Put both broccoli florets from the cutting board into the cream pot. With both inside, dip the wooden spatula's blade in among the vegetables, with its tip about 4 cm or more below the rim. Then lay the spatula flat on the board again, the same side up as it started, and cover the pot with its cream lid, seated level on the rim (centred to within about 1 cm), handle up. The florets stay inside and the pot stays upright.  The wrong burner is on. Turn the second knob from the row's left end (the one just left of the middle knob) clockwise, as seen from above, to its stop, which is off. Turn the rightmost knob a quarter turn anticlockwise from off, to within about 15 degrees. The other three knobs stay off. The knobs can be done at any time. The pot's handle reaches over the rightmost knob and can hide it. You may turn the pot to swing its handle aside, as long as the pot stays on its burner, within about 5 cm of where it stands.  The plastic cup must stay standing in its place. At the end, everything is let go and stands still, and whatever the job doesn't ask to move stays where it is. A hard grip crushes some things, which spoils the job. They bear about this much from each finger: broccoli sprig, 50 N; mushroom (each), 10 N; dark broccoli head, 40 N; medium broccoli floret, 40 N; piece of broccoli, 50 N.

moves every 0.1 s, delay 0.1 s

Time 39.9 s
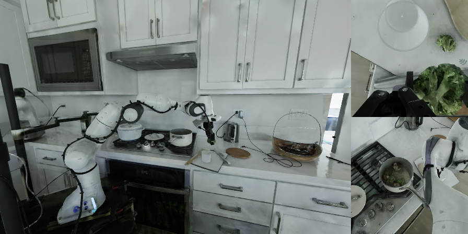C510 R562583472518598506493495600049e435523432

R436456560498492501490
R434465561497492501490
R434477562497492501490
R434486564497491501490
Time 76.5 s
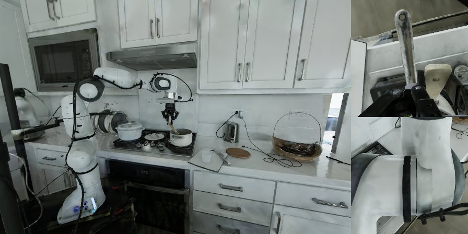C510 R491554473496600492411500545025e389495419

hold
hold
hold
hold
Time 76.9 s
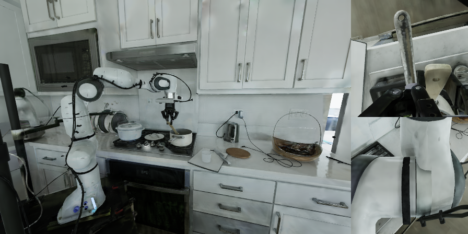C510 R490553472496600492411500545025e388495419

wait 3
R501495499
R500490498
R499474494501500500490
R497458491502500499490
R501449486503501499490
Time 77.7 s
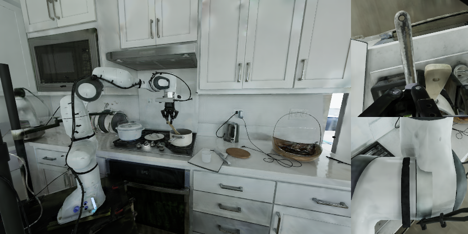C510 R490550472498600493411501546025e387495418

R505446483504501499490
R521462479506503499490
R534479478508504499490
R552502476511506498490
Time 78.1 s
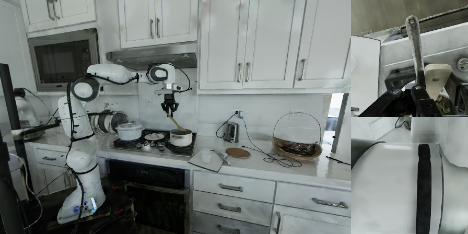C510 R494537465503600497413504550025e387495417

R566517477513508496490
R575529478515509495490
R576536479516509494490
R564549482516507493490
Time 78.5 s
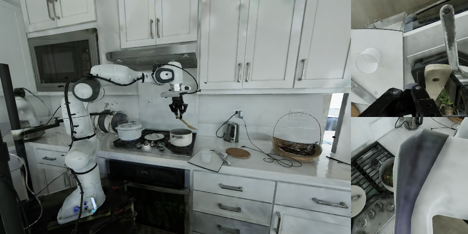C510 R513543457510599509420503559025e392495416

R550559485516505492490
R528571490515502491490
R510579494515500491490
R497584496514499490490
